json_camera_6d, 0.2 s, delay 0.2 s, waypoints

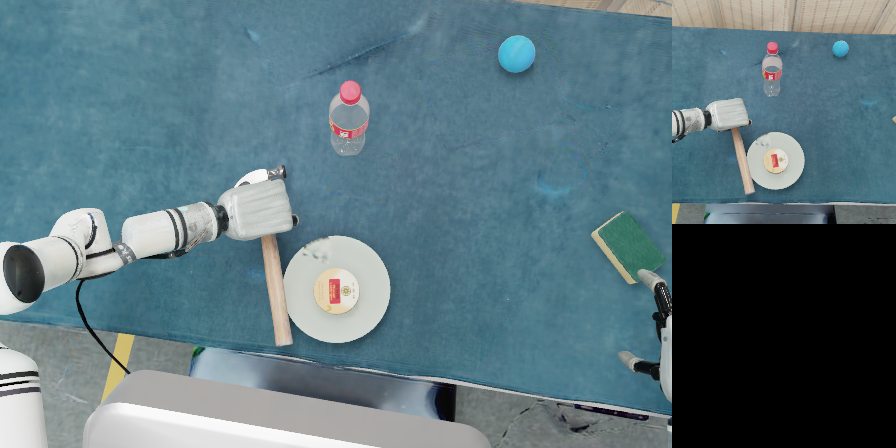R 401 124 857, -53 -31 79, 4 -94 -33, 105, tips -42 64 139, -52 162 136, -39 79 76, -54 83 61, -64 75 55. L -116 -6 1057, -1 15 99, 98 -17 4, 22, tips -5 92 123, 13 114 145, 18 84 88, 28 75 78, 50 74 68. Camera 1107, 0 -19 -98
{"right": {"position": [0.401, 0.124, 0.857], "rotation": [-0.849, 0.142, -0.509, 0.043, -0.941, -0.334], "gripper": 0.105, "thumb": [-0.042, 0.064, 0.139], "index": [-0.052, 0.162, 0.136], "middle": [-0.039, 0.079, 0.076], "ring": [-0.054, 0.083, 0.061], "little": [-0.064, 0.075, 0.055]}, "left": {"position": [-0.116, -0.006, 1.057], "rotation": [-0.173, -0.974, 0.149, 0.985, -0.169, 0.040], "gripper": 0.022, "thumb": [-0.005, 0.092, 0.123], "index": [0.013, 0.114, 0.145], "middle": [0.018, 0.084, 0.088], "ring": [0.028, 0.075, 0.078], "little": [0.050, 0.074, 0.068]}}

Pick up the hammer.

{"right": {"position": [0.401, 0.124, 0.857], "rotation": [-0.849, 0.142, -0.509, 0.043, -0.941, -0.334], "gripper": 0.105, "thumb": [-0.042, 0.064, 0.139], "index": [-0.052, 0.162, 0.136], "middle": [-0.039, 0.079, 0.076], "ring": [-0.054, 0.083, 0.061], "little": [-0.064, 0.075, 0.055]}, "left": {"position": [0.036, 0.015, 1.048], "rotation": [-0.175, -0.974, 0.144, 0.985, -0.172, 0.033], "gripper": 0.000, "thumb": [-0.005, 0.092, 0.123], "index": [0.013, 0.113, 0.145], "middle": [0.018, 0.084, 0.088], "ring": [0.028, 0.075, 0.078], "little": [0.050, 0.074, 0.068]}}
